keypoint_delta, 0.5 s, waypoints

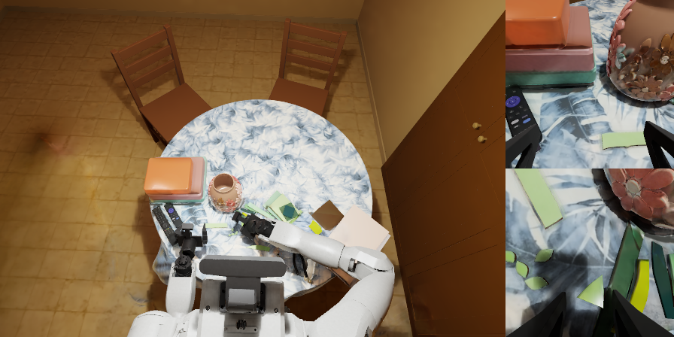R -28 1375 459, -45 82 35, 45 -13 88, 39. L -246 1275 422, 4 40 92, 100 -1 -4, 89. Camera 1401, 1 87 49, 100 -1 0

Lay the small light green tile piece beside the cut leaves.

R501509504498499498503497505 L501502499
